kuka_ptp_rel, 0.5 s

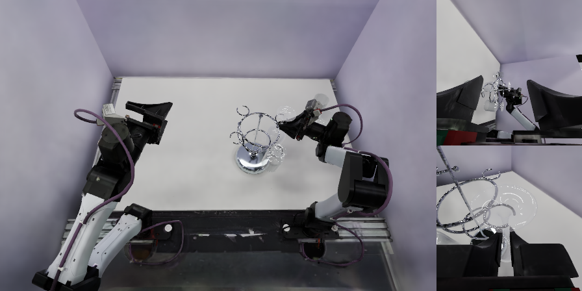R joints -11 85 33 50 -74 -3, 344 -204 196, 46 89 -1, 89 -46 1, 14. L joints -21 35 52 -22 -6 -76, 245 198 375, 96 -25 -9, 2 -28 96, 86. Camera -203 58 957, 51 -3 -86, -1 -100 3

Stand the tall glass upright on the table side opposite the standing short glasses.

R: PTP_REL {A1 -2.64, A2 1.72, A3 1.94, A4 -0.74, A5 0.09, A6 -0.59}
R: GRIP(0.0)
L: GRIP(86.2)
